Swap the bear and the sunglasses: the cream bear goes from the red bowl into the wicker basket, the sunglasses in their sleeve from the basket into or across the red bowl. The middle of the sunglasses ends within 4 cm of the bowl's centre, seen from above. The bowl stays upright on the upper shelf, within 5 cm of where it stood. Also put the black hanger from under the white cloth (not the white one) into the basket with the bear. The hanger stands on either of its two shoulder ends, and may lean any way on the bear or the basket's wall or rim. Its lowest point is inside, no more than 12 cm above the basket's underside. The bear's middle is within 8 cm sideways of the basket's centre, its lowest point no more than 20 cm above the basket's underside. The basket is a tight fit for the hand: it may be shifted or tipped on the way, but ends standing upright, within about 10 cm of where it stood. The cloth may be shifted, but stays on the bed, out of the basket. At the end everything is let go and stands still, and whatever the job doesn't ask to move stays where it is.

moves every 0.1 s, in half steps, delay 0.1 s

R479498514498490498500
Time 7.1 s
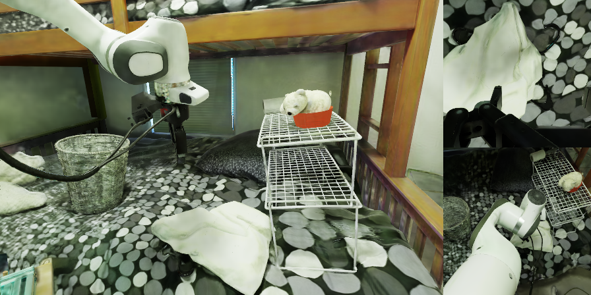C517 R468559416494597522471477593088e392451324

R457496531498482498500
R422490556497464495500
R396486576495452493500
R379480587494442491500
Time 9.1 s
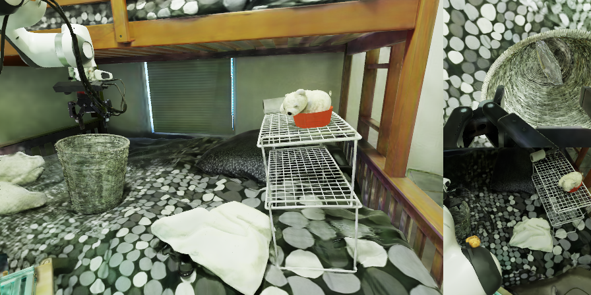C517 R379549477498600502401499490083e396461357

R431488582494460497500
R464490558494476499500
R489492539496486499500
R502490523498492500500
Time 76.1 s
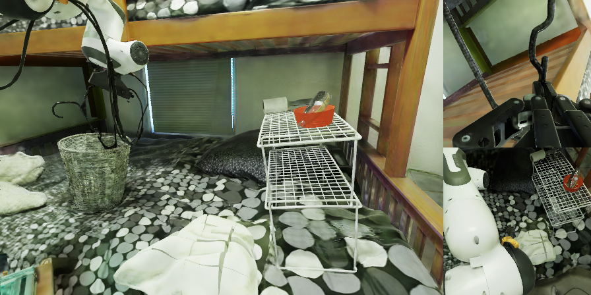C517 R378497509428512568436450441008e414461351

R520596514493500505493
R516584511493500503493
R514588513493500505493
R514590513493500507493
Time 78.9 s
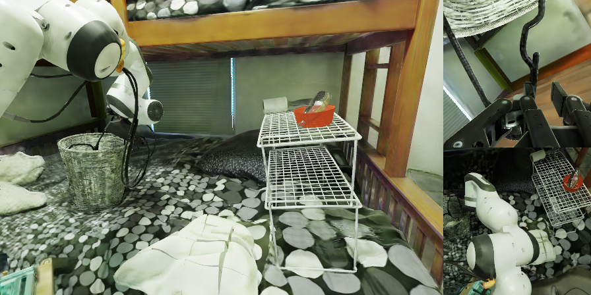C517 R382540515427512568441439447030e430480367

R501494496
R499494494
R499496494
R499496494
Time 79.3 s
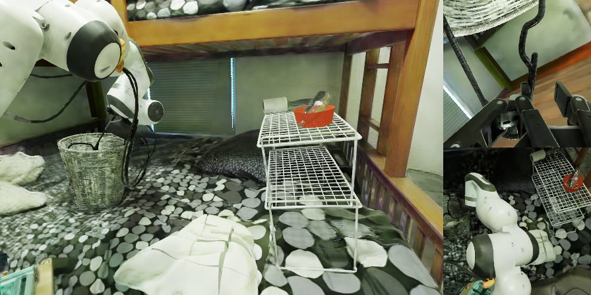C517 R382540515427511568441439447034e430480367

R499498494
R499500496
R499502496
R499504496
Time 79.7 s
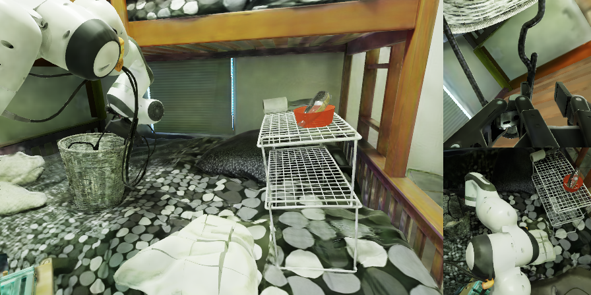C517 R383539515427511568441439447034e430480367

R499504496
R499504496
R499504496
hold
hold
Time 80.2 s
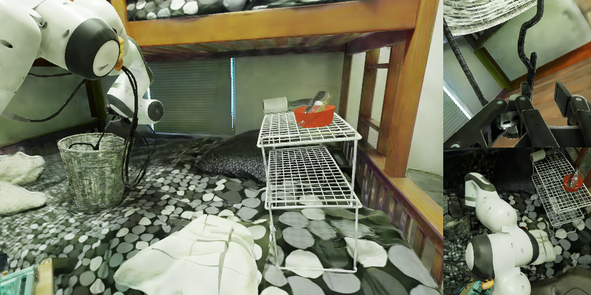C517 R382540514427512568441439447034e430479366

hold
R515496487
R528494473
R545490458
R555488447
R567478436500500500516
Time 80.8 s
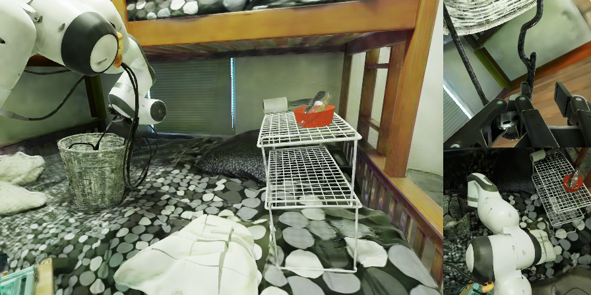C517 R386539511427512568441439447034e430477364

R571470426498500500516
R577458417498500500534
R579452409498500498525
R563458418498498498528
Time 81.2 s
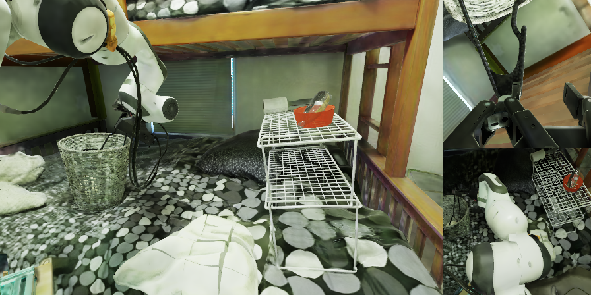C517 R399535502427510568442438447057e430472355

R546466431497498495519
R517482456497498495510
R497494475
R486500487
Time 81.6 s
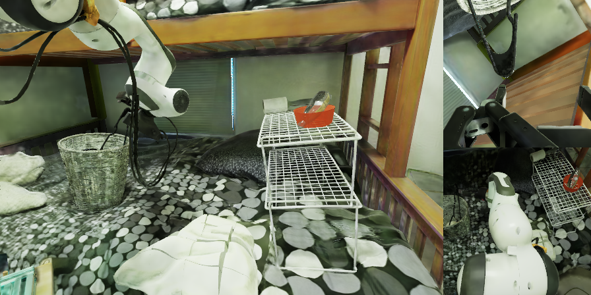C517 R408530493428511569441438448080e426466348

R485500495
R488498498
R492496498
R496496499
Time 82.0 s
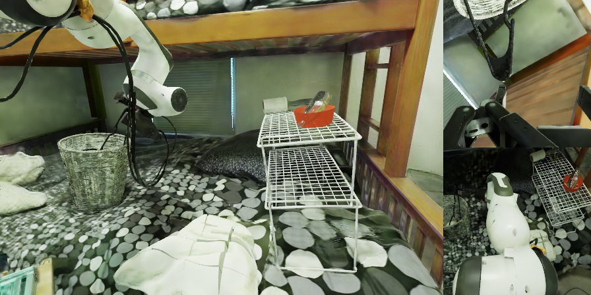C517 R407530491428512568441438448080e425464347

hold
hold
hold
R500504502
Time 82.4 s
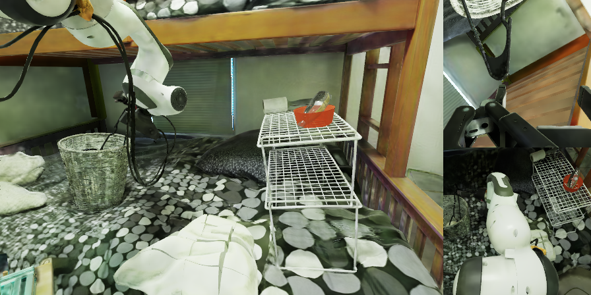C517 R407529491427512568441439448080e425464346

R499504504
R499502504
R501502504
R501502504
R503502505
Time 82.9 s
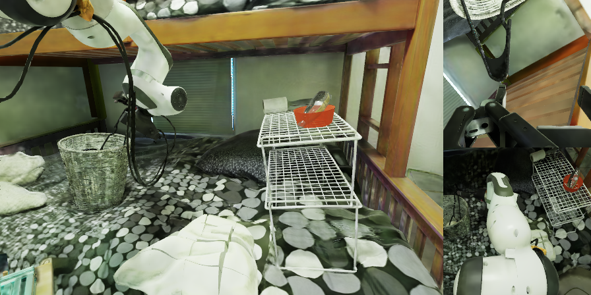C517 R406529491427512567441439447080e425464346

R503500505
R501498504
R501496504
R501496504
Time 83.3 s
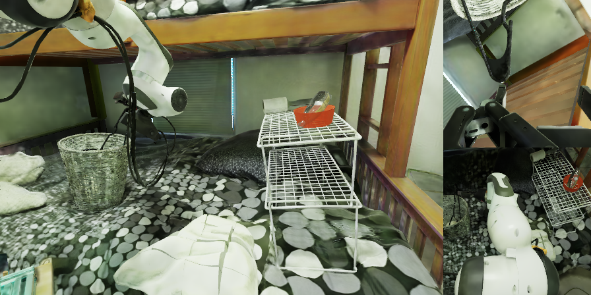C517 R406530491427512567441438448080e426465346

R501496504
R502498502
hold
hold
hold
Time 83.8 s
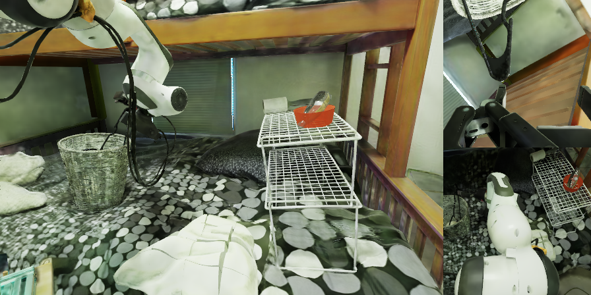C517 R407529491427512568441439448080e426465346

hold
hold
hold
hold
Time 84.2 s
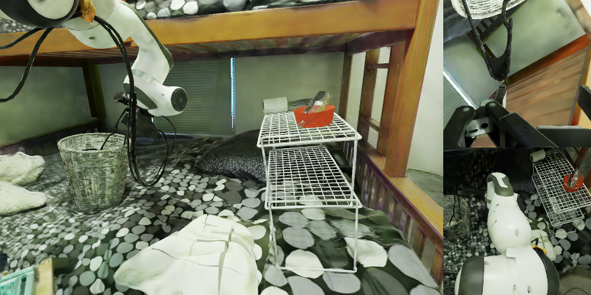C517 R407529491427512568441439448080e426465347

hold
hold
hold
hold
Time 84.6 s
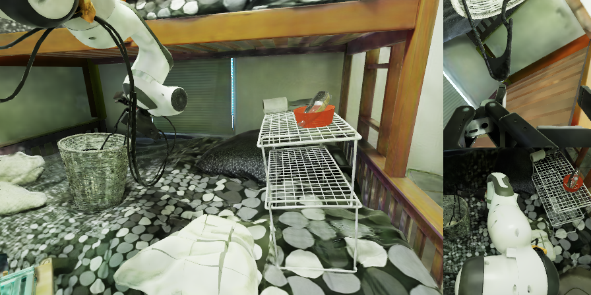C517 R407529491427512568441439448080e426465347

hold
hold
hold
hold
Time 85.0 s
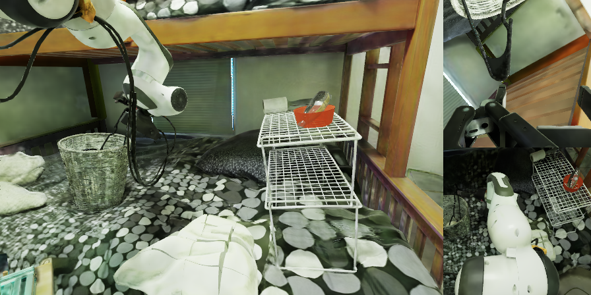C517 R406529491427512568441439448080e426465347

done
